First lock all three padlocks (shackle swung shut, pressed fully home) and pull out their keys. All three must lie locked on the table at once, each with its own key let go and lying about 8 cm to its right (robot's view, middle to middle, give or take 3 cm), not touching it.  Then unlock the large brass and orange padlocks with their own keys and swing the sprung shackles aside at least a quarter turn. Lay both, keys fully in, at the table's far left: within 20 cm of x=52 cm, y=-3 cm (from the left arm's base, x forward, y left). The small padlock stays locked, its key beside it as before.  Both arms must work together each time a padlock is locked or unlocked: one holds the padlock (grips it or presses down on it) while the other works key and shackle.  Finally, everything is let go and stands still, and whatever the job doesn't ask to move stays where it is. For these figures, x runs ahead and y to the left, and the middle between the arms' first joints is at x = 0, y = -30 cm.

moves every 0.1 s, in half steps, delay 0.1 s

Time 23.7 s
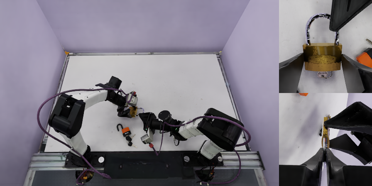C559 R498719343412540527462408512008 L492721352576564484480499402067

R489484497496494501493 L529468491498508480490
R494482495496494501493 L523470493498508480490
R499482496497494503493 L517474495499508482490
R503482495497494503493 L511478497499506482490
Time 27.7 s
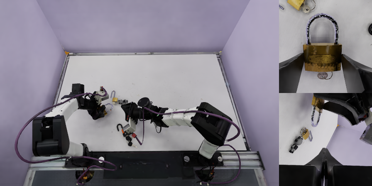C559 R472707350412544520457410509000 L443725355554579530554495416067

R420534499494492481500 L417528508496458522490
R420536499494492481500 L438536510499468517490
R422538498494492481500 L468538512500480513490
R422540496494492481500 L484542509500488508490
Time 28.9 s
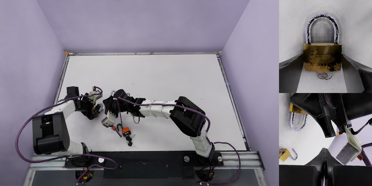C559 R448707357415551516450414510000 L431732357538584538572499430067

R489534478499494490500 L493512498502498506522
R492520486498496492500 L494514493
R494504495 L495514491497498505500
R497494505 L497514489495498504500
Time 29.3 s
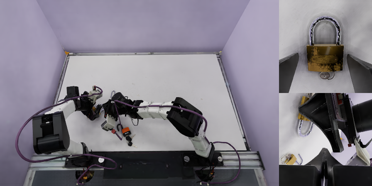C559 R447712354418555512445417509000 L430732359538584540572501430088

R499492504 L497512489495498504500
R489506505 L495496491
R477518507 L496480493
R465528508 L496454493501498498500
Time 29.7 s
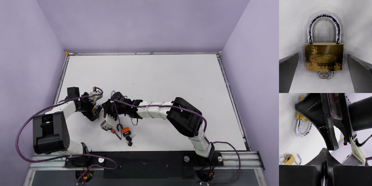C559 R446712354418555513445417509000 L430733358536585539572501431088

R457532504 L495430489504500493500
R458524500 L490404486514500485500
R462516499 L484392482519502480500
R465510502502500506500 L486398473520504475500
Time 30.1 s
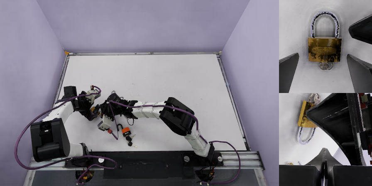C559 R441718355419557512444418509000 L428726356536583543574503433088

R462512505502502506500 L489438462524508468500
R459516504502502506500 L489476455530510462500
R463516503500502506500 L496512457527512465500
R471510500 L508530464522514470500
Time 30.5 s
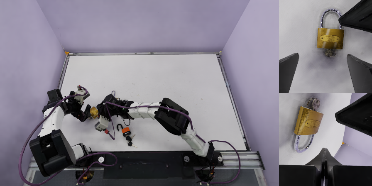C559 R436722356419557513444418508000 L421718352542573554577502437088

R477502501500502506500 L518524484522518477500
R480496504500502506500 L514518498522516483500
R482494503500502506500 L505512503521510487500
R485496500498502507500 L506508505520508490500
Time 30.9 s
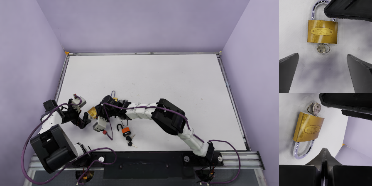C559 R434724356419557513444418508000 L422724347551566556575498434088

R487500498 L506504505518508490500
R489500497 L503504503516506489500
R487498498 L502506501514506490500
R485496498497502505500 L504506501514506490500
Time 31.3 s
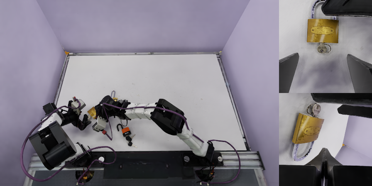C559 R433725357419557513444418508000 L421727347552562558575500433088

R487494500498502507500 L506500500512506490500
R489494499497502505500 L509494502512506490500
R493498498 L507490504510504493500
R495498497 L509490503508504491500
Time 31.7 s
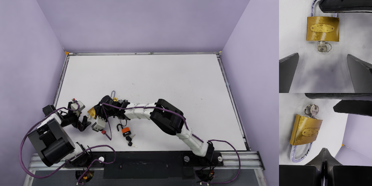C559 R432724357418556513444417508000 L420728347554560559574500433088

R495498497 L509490502508502491500
R495498497 L511490501506502492500
R495498497 L509492502506502492500
R496498499 L508494500503502495500
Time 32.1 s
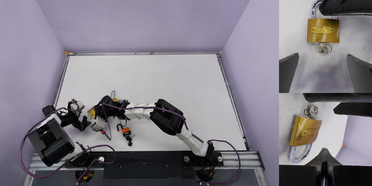C559 R432724356418556513445417509000 L421728347555558560574501432088

L504496499
hold
hold
L501502498
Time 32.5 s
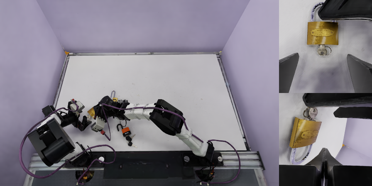C559 R431724356418555513446417510000 L421727347556556561573501432088

hold
hold
hold
R501520496 L506506505498500501460
R500536494 L509510510501502502460
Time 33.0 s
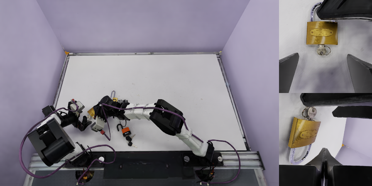C559 R431724356417555513446416509000 L422727347556556561573501432084

R500538494 L509512510501502502468
R503548491 L508516512
R505548488 L502516514
R507540489 L500514515
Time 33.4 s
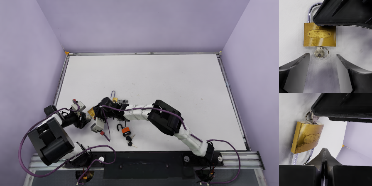C559 R430727356417554513447416509000 L423728348558556560572499431047

R512542490 L498514513502498506500
R518542490 L495514510502498506500
R521544492 L494514508502498506500
R522546491 L494516508502498506500
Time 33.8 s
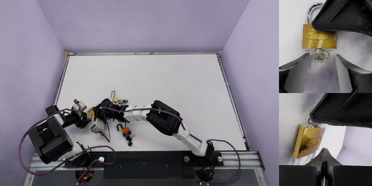C559 R429729356416553514448415508000 L424730348558555560572499431047

R522546491 L494516508502498506500
R525548493498500494500 L494514508502498506500
R523542493 L494512508502498506500
R521538494 L493508506502500506500
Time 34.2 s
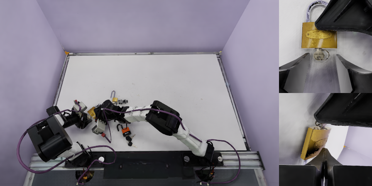C559 R430732355416553513448415508000 L424732348558555560572499431047

R517532495 L493506506502500506500
R517528495 L493506506502500506500
R517530495498500494500 L493504506502500506500
R519530494498500492500 L494502508502500508500
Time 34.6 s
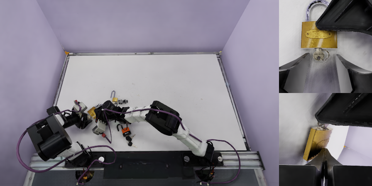C559 R431732355416552514449415508000 L424732348558555560573499431047

R517528495498500492500 L493502506502500508500
R516526497497500490500 L495502504
R515526495497500490500 L496504501
R515526495495500491500
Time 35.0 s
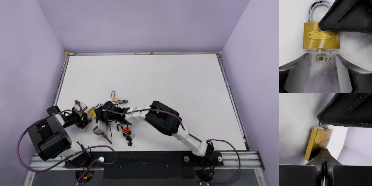C559 R431733355415551514450414507000 L423732349557556561572502431047

R515526495495500491500
R515524495495500489500
R513524496495502489500
R513522496495502491500
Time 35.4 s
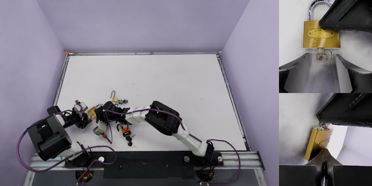C559 R431733355415550514450414506000 L423733349556557561572502431047

R513522496495502491500
R511522497495500491500
R511522497495500491500
R511522497495500491500
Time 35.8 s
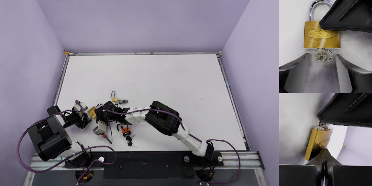C559 R431733355415550514450414506000 L423733349556557561573502431047

R511522497495502491500 L500498500499500498460
R511522497495502491500 L500498500499500498460
R511522497495502491500 L500498500499500498465
R511522497495500491500 L500498500499500498473
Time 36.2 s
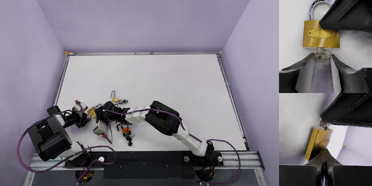C559 R431733355415550514450414506000 L423733349556557561573502431029

R511522497495500491500 L500498500499500498473
R511522497495500491500 L502498499499500498473
R518528499495502491500 L502500493499502498490
R525536501495502491500 L500500487499504498490
R528538502495500491500 L499500482
R527538498493500492500 L494498475499506498490
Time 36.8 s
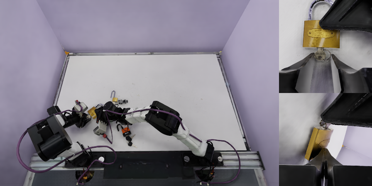C559 R431733355414550514450413505000 L423733349556557561572503431029

R520536498493502490500 L488498472
R519534501493502490500 L483498470
R513530502492504488500 L481498472
R508526500492504488500 L482498474
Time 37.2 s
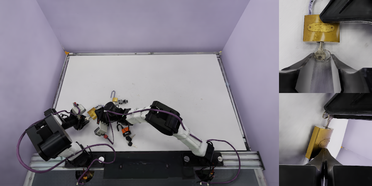C559 R431733354414549513451413504000 L421733345556557560572502431029

R506524498492504488500 L484498482501502498490
R504520499492504488500 L484498490501500498490
R495502504496504493500 L490498495
R490488507497504497500 L494498500
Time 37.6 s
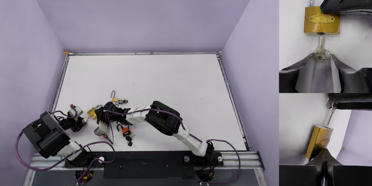C559 R431733354414550512450413505000 L418733343556557560572502431029

R484476511500504500500 L496498501
R485478513 L496498501
R490468509 L496498501
R494462508501504504500 L496498501
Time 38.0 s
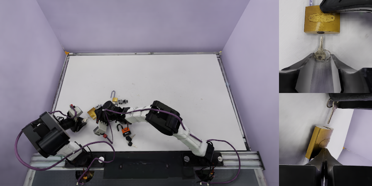C559 R431733354416553512448415506000 L418733343556557560572502431029

R498456507502504506500
R500450506502504506500
R500446506502504508500
R500442506502504508500
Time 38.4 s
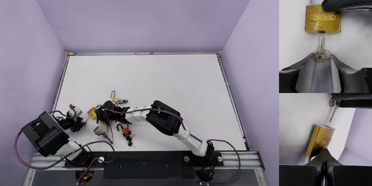C559 R432733354417554512446416507000 L417733343557557560572502431029

R498436507503504510500
R496434507503504511500
R492434509504502513500
R486434510505502515500
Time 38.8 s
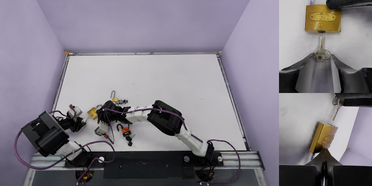C559 R434733353419557512444418508000 L417733343557557560572502430029

R483434511507502517500
R482432510507502517500
R483434511507502517500
R483434511507502517500
R480436510507502517500
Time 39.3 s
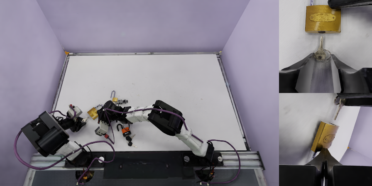C559 R435733353419558512443418509000 L417733343557556560572502430029

R479438508507500517500
R481448508507500515500
R484464509506500513500
R487478506503500510500
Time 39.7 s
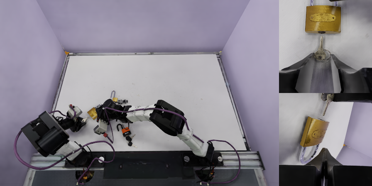C559 R434727354417554514446416508000 L417733343557556560572502430029

R490490503
R492494502
R496498499
hold
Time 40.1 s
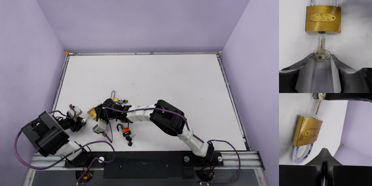C559 R433725355415551514449414507000 L417733343557556560572502430029

hold
hold
hold
R500506500
R500508500
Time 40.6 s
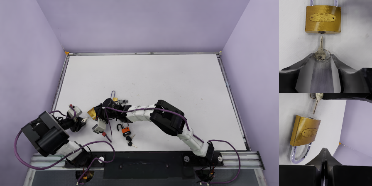C559 R432724355415551515450414507000 L417733343557556560572502430029

R500508500
R500508500
R501510498
R501512498
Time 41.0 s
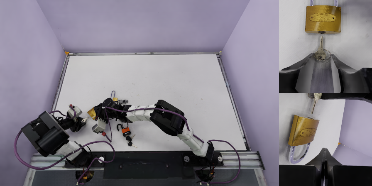C559 R432723355415550515450414507000 L417733343557556560572502430029

R503512497
R518506484490508501540 L500484500
R534500473483518505540 L500468500
R549494460474528510540 L506454500500498500490
R555476452473534514532 L513446500
R548448450473536523528 L530458502498492499490
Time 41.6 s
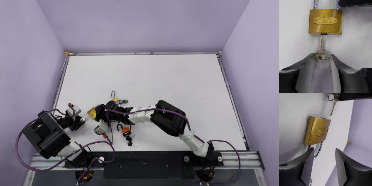C559 R438728352417553516450416518046 L417729344556556561572504431029

R545436455475540526517 L545472503496490495490
R548442458475542526500 L556488506494486493490
R552454464474542525500 L557504504494484493490
R556462462473542523500 L549510510493480496490
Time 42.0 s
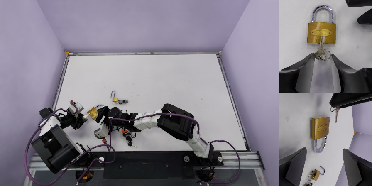C559 R444722344415548523462415537069 L423723344555555563574504432029

R557466462471542521500 L540512515494476500490
R558466464471544521500 L534512521494474502490
R556464464471544521500 L530512522497472503490
R557468466471544521500 L526510525497470503490
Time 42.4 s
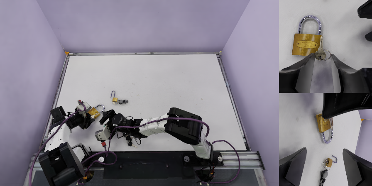C559 R451719338417546531476419554069 L433723345554555564576500435029

R557476468472544519500 L525510528499468502490
R558482472472546517500 L524506530501468504490
R557488475472546517500 L522504533501466504490
R560494476470546513500 L520502534504464505490
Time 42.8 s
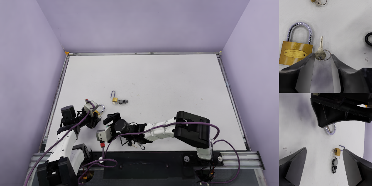C559 R457715333419543540494426567069 L441725345551557564579498439029

R562502477470546511500 L519500536506464505490
R563506479469546507500 L517502537507464504490
R561510482471546507500 L516500539509462503490
R562514484470548505500 L510502539511464503490
